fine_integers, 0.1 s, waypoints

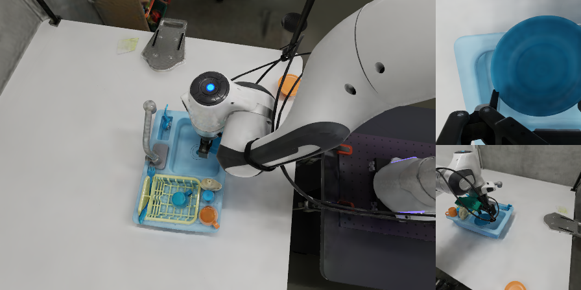R 580 -70 144, 5 -9 -99, 6 99 -8, 87. Camera 513 174 829, 5 -31 -95, -99 -15 0
57958,-7029,14367,920,30842,-1313,8654

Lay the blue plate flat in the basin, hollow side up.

63103,-5016,11015,-459,30529,-190,4651
